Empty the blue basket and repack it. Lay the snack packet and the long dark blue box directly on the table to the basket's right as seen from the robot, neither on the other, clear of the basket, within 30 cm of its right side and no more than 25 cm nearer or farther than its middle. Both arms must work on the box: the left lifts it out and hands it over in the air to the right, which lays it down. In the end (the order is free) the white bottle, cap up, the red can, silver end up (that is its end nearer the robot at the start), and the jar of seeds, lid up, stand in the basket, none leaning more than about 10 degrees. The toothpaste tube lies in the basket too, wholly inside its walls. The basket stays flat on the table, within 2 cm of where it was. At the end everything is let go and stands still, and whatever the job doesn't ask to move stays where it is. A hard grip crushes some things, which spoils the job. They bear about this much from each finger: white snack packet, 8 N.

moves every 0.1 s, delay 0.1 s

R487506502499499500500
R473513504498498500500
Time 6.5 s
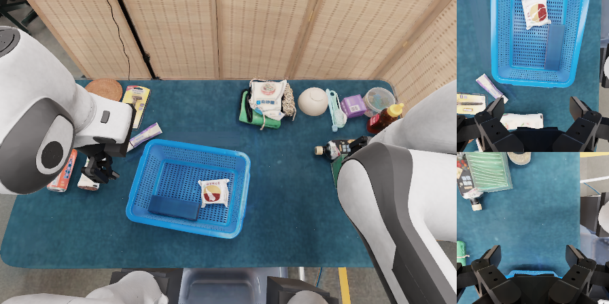C569 R566635283498600499488498401085e553548167 L438631298500600501492501400085e428549179

R460519506496498500500
R464519506497499500500
R462523507496499500500
R462524507496499500500
R457526508496499500500
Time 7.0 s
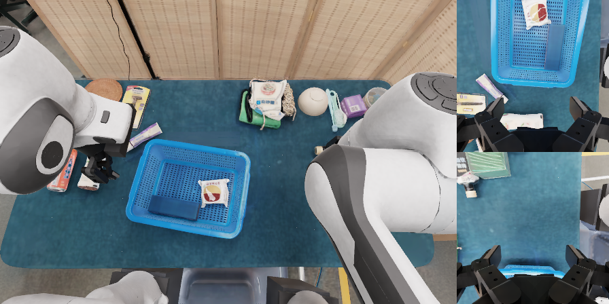C569 R555639285499600495492495400085e554546171 L438631298500600501492501400085e428549179

R465521507497499500500
R463521507496499501500
R462521508496499501500
R457522510496499501500
R464519510496499501500
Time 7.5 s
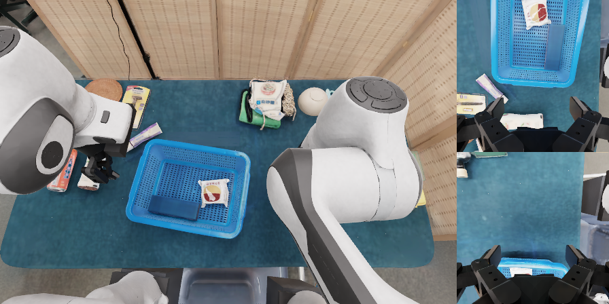C569 R542646286499600491495491401085e554544179 L438631298500600501492501400085e428549179

R462520510496499500500
R460521510496499501500
R455523511495499501500
R462520509496499501500
R461521510496499500500
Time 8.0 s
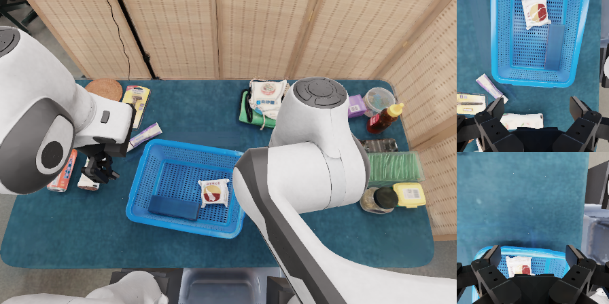C569 R528652288500599487498487401085e553541189 L438631298500600501492501400085e428549179

R459522510495499501500
R454523510495499501500
R461520509496500501500
R460521509496500501500
R458522510495500501500
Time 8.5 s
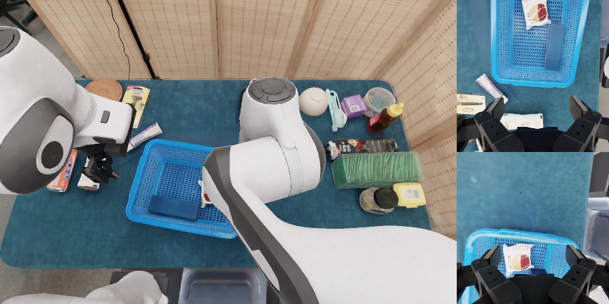C569 R514659291501599483501483401085e550540202 L438631298500600501492501400085e428549179

R454524510495499501500
R462521509496499501500
R462525509496499500500
R463529509496500500500
R463531510496500500500
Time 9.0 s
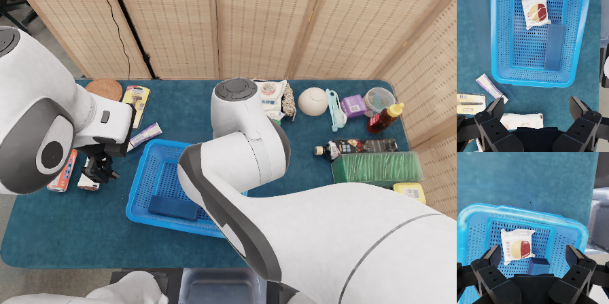C569 R502665292500598479504479402085e548541214 L438631298500600501492501400085e428549179

R465538509497499499500
R469542509
R474543508
R482533507
R486529506
